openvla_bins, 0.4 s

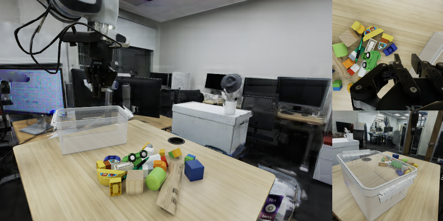R -230 -55 547, -13 98 17, -86 -20 47, 27. Camera 371, 5 -97 -24

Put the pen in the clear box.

181 190 130 153 159 111 76
